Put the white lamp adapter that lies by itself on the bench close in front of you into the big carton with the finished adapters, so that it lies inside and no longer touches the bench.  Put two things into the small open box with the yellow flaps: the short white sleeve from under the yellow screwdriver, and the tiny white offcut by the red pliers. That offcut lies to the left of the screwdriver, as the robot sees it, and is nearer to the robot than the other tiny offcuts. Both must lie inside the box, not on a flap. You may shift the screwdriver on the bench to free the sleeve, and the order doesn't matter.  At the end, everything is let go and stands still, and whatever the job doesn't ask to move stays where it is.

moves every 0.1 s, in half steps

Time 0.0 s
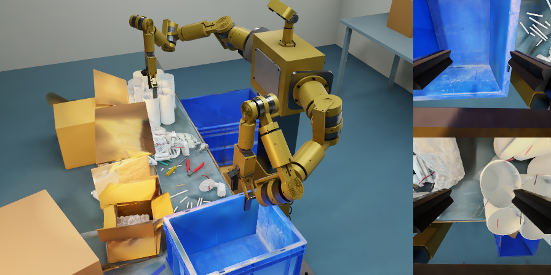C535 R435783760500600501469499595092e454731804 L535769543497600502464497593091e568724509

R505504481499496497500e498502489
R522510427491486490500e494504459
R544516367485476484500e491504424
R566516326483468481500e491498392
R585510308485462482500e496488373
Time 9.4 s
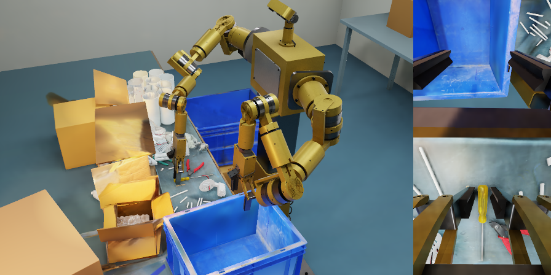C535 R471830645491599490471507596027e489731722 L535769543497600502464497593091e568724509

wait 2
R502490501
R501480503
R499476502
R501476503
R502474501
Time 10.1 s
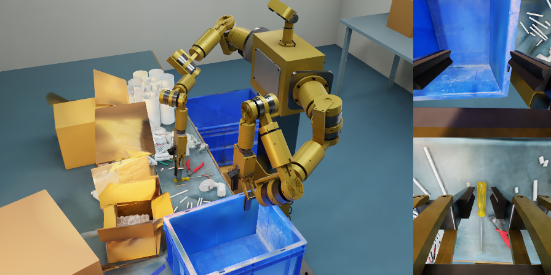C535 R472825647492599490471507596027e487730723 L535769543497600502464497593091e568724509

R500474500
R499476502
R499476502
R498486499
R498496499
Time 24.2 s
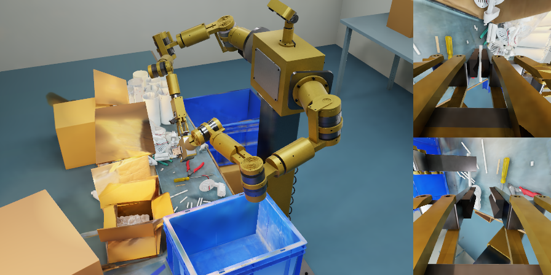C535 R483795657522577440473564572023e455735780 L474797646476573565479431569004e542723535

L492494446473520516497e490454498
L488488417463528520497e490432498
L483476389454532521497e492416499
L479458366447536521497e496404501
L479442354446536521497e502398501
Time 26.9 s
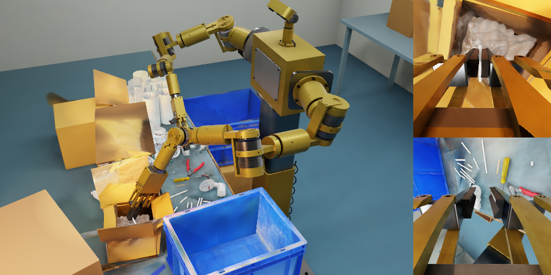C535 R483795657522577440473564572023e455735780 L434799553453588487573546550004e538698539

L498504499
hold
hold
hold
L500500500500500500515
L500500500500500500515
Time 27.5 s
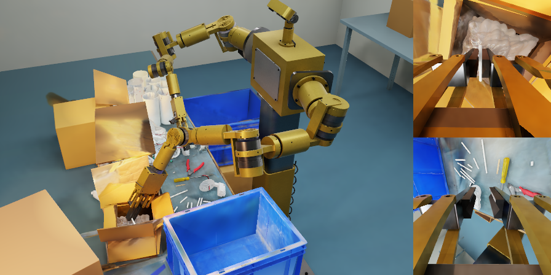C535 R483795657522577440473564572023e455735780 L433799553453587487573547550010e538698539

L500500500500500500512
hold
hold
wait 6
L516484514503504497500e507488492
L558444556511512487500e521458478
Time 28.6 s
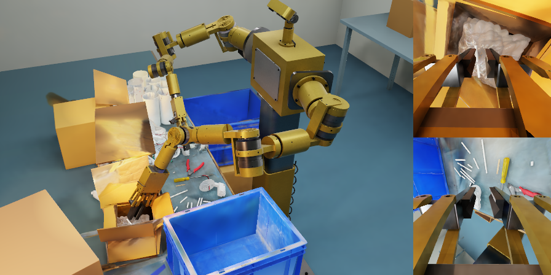C535 R483795657522577440473564572023e455735780 L438798557457590490577543548016e539696538

L607398599518522481500e536430466
L638368617516532478500e549418460
L643372599511536481500e551426465
L598410564507526492500e539452476
L535458521503510499500e519480488
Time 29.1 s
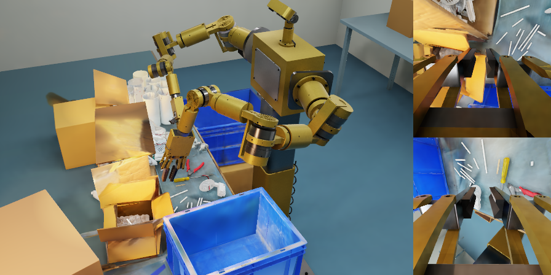C535 R483795657522577440473564572023e455735780 L468773579471595508592525531016e548681531

L502488501
hold
hold
hold
R489496517501498503500e494490515
R463486567504498508500e484460560
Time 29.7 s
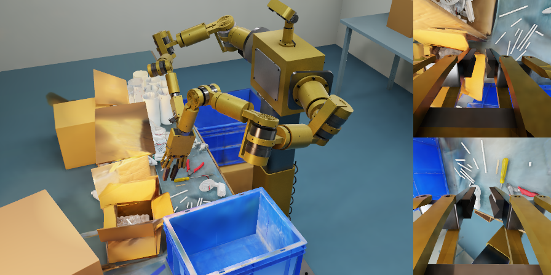C535 R482793660521577440472563572023e455732785 L469772579472596508592525531016e549680531

R437476624507500511500e481426615
R429466664509502512500e494408651
R442462668507506509500e514412659
R464464644504508506500e530428639
R481476593503508503500e526456591
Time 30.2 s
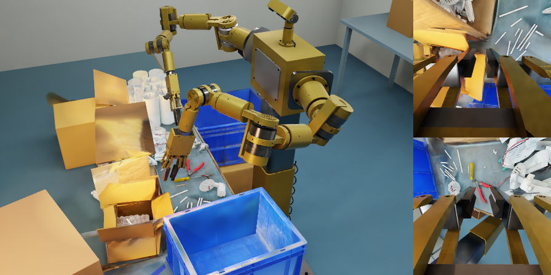C535 R471785697515582445470557576023e456714816 L469772579472596508592525531016e549680531

R488490538e512482536
R495498507
hold
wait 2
L510516508499502497500e496508501
L535556532497508490500e482530508
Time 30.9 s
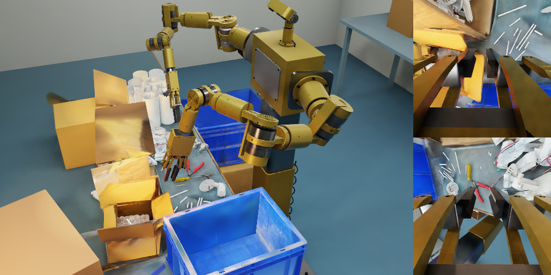C535 R471785700514582445470557577023e457712820 L470774581474596508593523529016e547683531

L570602564495514483500e465558519
L603636591496520477500e455584528
L634652611497524473500e453606536
L652646620501524473500e460620541
L658624622505524474500e470622540
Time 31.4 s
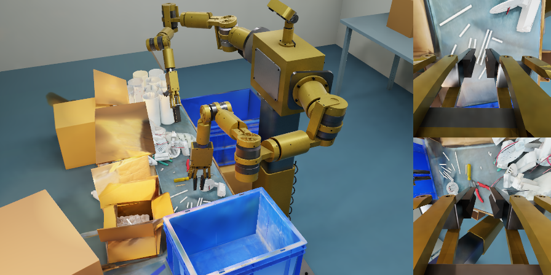C535 R471785700514582445470557577023e457712820 L500807606494599509599505511016e538705538

L649598610508520477500e484612539
L621568589508516484500e493590530
L578540554506510489500e499558519
L533514525504504495500e502524507
L509504505
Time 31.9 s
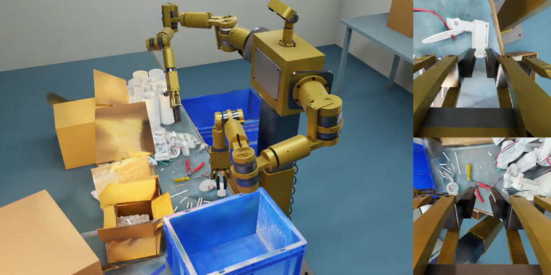C535 R471785700514582445470557577023e457712820 L521820621506599514600494502016e536722544

hold
hold
hold
L499508502504498501536
L498514506508498501536
L501518504509498499524
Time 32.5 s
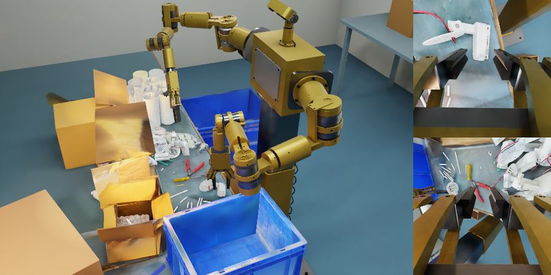C535 R471785700514582445470557577023e457712820 L521821623505598517600495503048e538724543

L501520504509496499506
L502522505
L503524503
L502524505
L502524505e505528508
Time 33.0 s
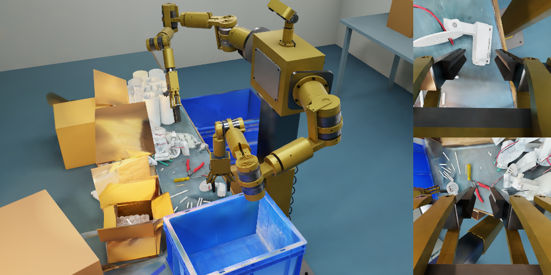C535 R471785700514582445470557577023e457712820 L521827624504598521600495504051e540728541

L503514503e504524506
L505510504
L501512503
L501512503
L503510503
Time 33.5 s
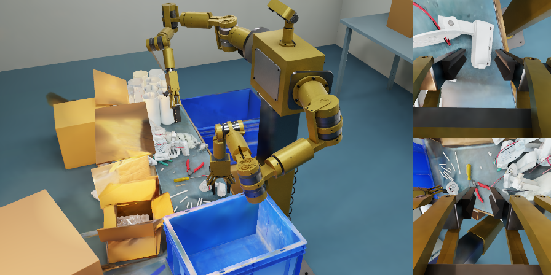C535 R471785700514582445470557577023e457712820 L521830625505598521600494504051e540732542

L502506501
hold
L500502500500500500460
L500500500500500500460
L500500500500500500461
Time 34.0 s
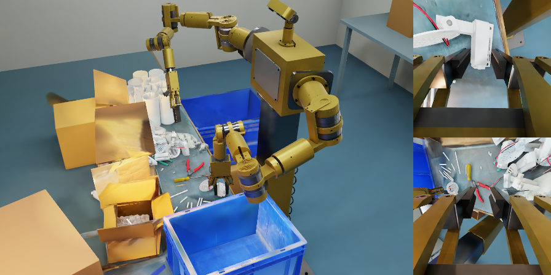C535 R471785700514582445470557577023e457712820 L521830625505598521600494504036e540732542

L500500500500500500465
L500500500500500500465
L500500500500500500465
L500490500
L500478500
L500474500
L497472501e499498502
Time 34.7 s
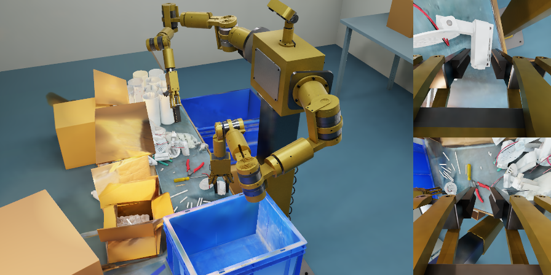C535 R471785700514582445470557577023e457712820 L521827624505598520600495503036e540731542

L497472501e499500502
L501472504
L499484502
L497496501
hold
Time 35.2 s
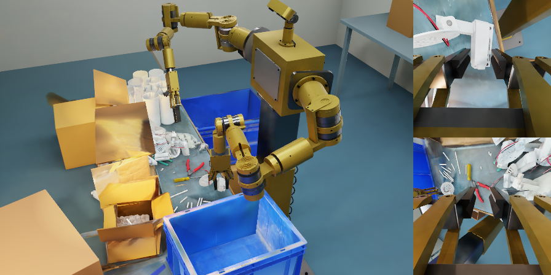C535 R471785700514582445470557577023e457712820 L521823625505598521600495504036e539730542

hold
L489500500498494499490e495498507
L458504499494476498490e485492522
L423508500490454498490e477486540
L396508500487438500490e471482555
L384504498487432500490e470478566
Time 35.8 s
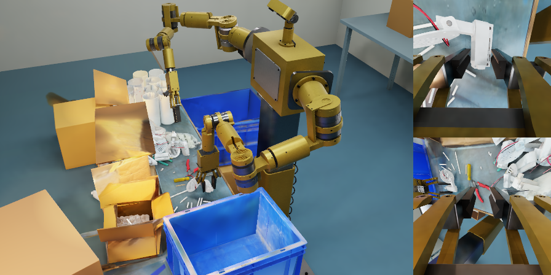C535 R471785700514582445470557577023e457712820 L503824624499599514590494543036e535727551

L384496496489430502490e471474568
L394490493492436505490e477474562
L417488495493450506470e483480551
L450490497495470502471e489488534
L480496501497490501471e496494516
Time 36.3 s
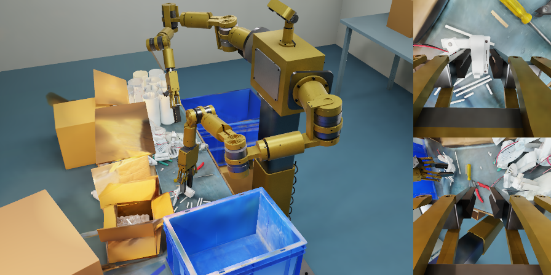C535 R471785700514582445470557577023e457712820 L482822622492600505561501579030e530722564

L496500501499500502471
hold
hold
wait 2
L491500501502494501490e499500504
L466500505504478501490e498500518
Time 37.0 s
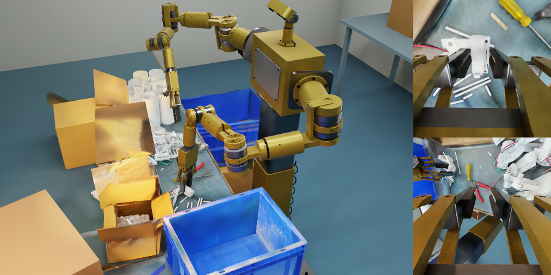C535 R471785700514582445470557577023e457712820 L482822623492600505560501580030e530722564

L438498507502460505490e494498538
L417496506504448508490e493498553
L406494506507440509490e493498559
L402490500509436512490e496498564
L408486494507440511490e498496563
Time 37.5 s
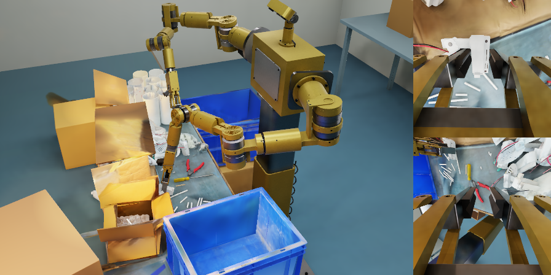C535 R471785700514582445470557577023e457712820 L457821622481598504506498600030e529722577

L424484493507446511490e499496559
L440482495505460510490e501498543
L463488495504476508490e501498526
L487496500501492503490e500500506
hold
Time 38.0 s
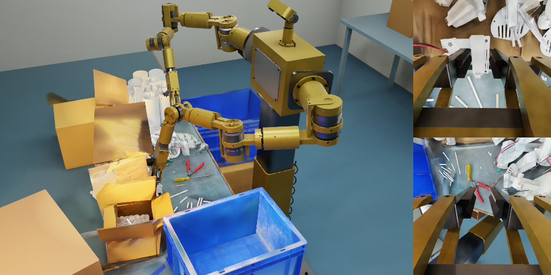C535 R471785700514582445470557577023e457712820 L446818620474597500480494598030e529721587

hold
hold
hold
L499510497
L495520496
L495524496
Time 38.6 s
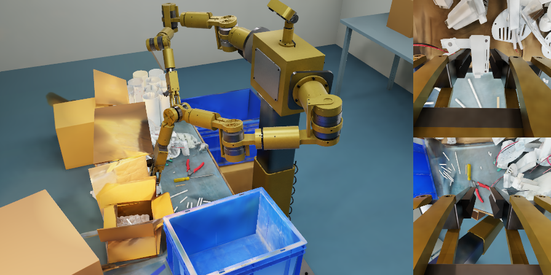C535 R471785700514582445470557577023e457712820 L444820619473596500480494598030e529722588

L497524497
L499524497
L499524497
L501520498
L501516498e502504505
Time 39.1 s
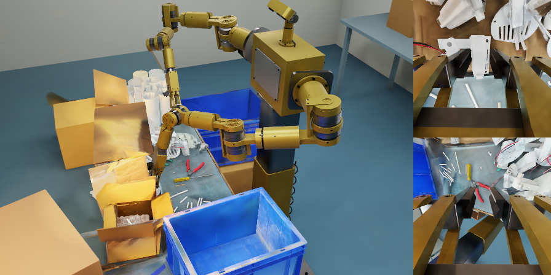C535 R471785700514582445470557577023e457712820 L443824620473596501482494598032e530725593

L501514498
L500500500500500500490
L500500500500500500490
L498494495
L501494498
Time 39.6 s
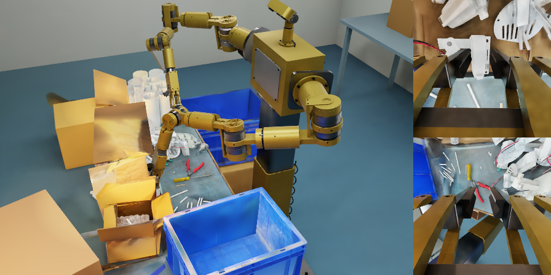C535 R471785700514582445470557577023e457712820 L443825619473596501482494598032e530725593

L498496499
hold
hold
L492496497501500504490
L486490493500500506490
L487498489e498500489
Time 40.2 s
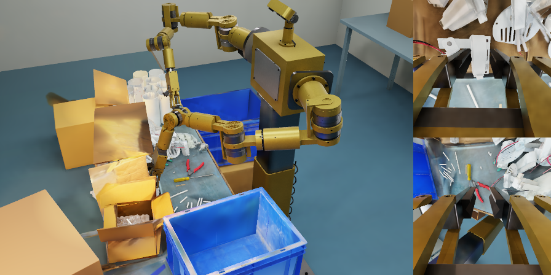C535 R471785700514582445470557577023e457712820 L443824619472596501481494598032e530725589

L489506494499500504490
L494504498499500504519e499504496
L501504503500502500519
L502502501501500498517
L501500503500500500505
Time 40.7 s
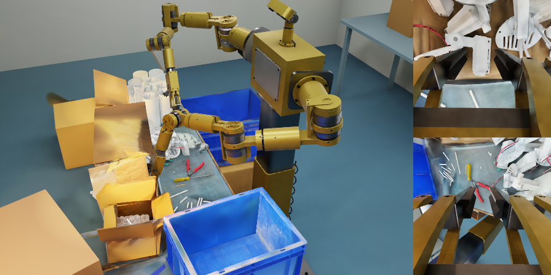C535 R471785700514582445470557577023e457712820 L440824618469595500482494598048e530725589

hold
hold
hold
L504490501
L506480500
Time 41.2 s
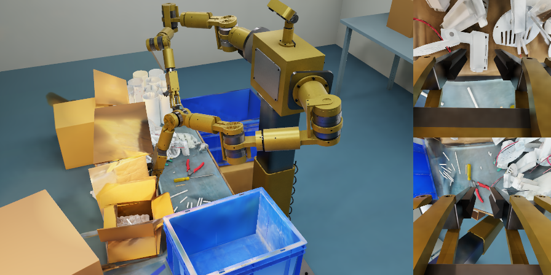C535 R471785700514582445470557577023e457712820 L441824619470595500482494598048e530725588

L505478498
L505476498
L507476498
L505474498
L505474498
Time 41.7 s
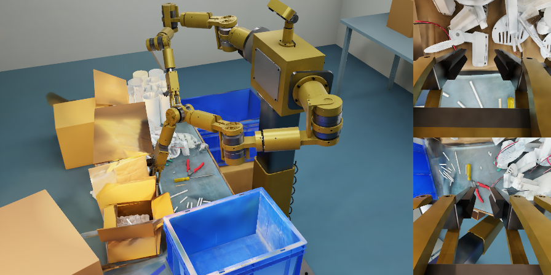C535 R471785700514582445470557577023e457712820 L443817618470595500482494598048e528721582

L504474499
L504476499500500500478
L504476499500500500478
L503484499500500500485
L500494500
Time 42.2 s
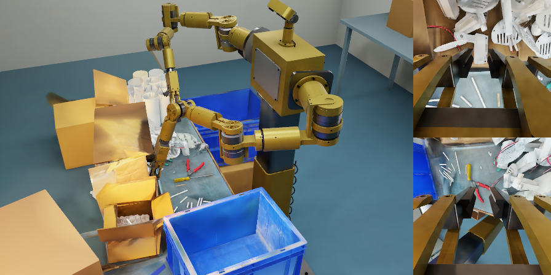C535 R471785700514582445470557577023e457712820 L444812618470595500482494598025e528718579

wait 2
L501500503500502500500e501500498
L505504515500510500500e501502498
L511510529498522499500e501506503
L516516542498534499500e501508504
L523520553498542499500e502510505
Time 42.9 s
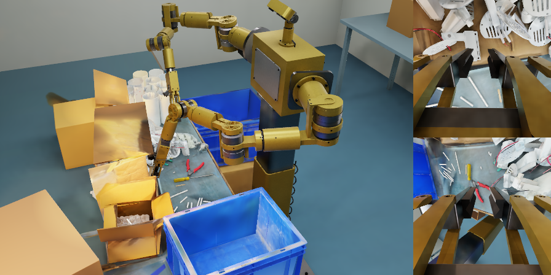C535 R471785700514582445470557577023e457712820 L446814624470595505502496600025e528719579

L529520562498548499500e501512509
L532520569498552499500e502514511
L535522573497554501500e503514514
L538522576499554502500e502514511
L540518572501554503500e502514511
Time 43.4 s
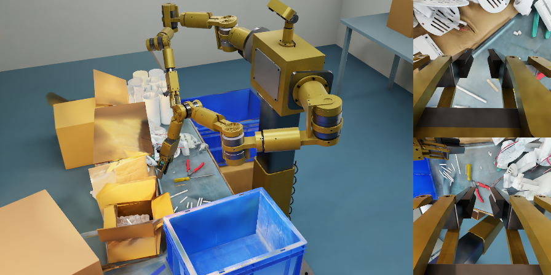C535 R471785700514582445470557577023e457712820 L455819643475595517551498586025e529722582

L539516568501552504500e503514510
L537514562501548504500e502512511
L534512557501542504500e502510511
L530508547501534504500e502508507
L524506534501526503500e502506505
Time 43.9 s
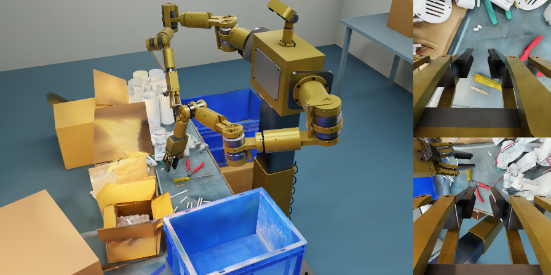C535 R471785700514582445470557577023e457712820 L463822657480594526580501559025e529725584

L514504520501514503500e502504501
L505502508e501502498
hold
hold
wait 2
L501512503e502504507
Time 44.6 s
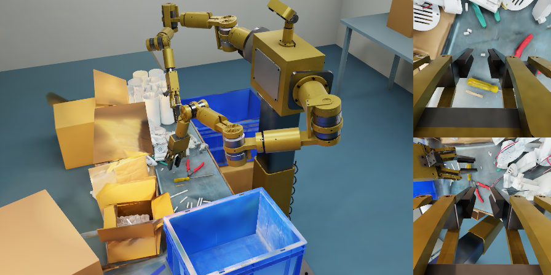C535 R471785700514582445470557577023e457712820 L465822660481594528583501555025e529726585

L501534509e505514515
L502538511e506516519
L504520506e503510510
L501504503
hold
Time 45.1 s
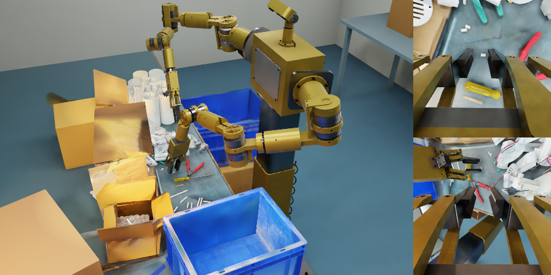C535 R471785700514582445470557577023e457712820 L465828661480594528583501556025e530728587

hold
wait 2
L501506504e501502503
L500516511e502506511
L502516511e503508514
L502508507e502504505
